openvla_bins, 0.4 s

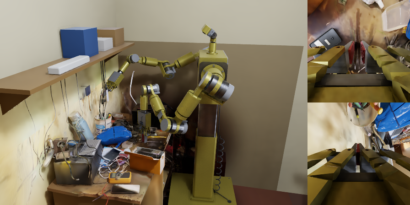R -369 -59 1998, -54 79 -28, 72 26 -64, 0. L -63 249 1807, 0 94 34, -65 -26 71, 14. Camera 928, 0 -94 -34

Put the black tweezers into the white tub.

128 128 128 128 128 128 0 87 97 118 143 46 87 32
